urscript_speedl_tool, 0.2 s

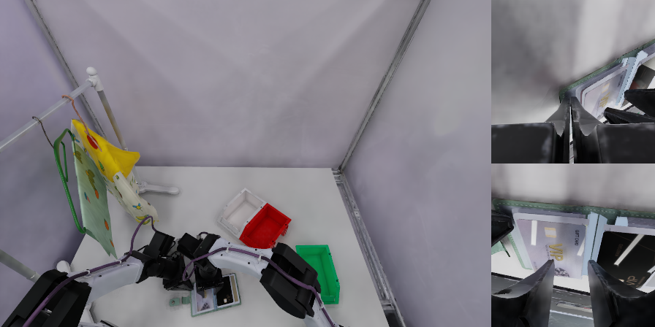R -99 863 216, -11 99 -5, 96 12 23, 32. L -168 877 237, 53 84 10, 82 -54 17, 0. Camera 893, 2 73 68, 100 -3 0

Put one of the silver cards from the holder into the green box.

speedl(in_tool([0.002, 0.000, -0.002, 0.00, 0.00, 0.00]), a=5) # right
rq_move(158) # right
speedl(in_tool([0.000, 0.000, 0.000, 0.00, 0.00, 0.00]), a=5) # left
rq_move(255) # left
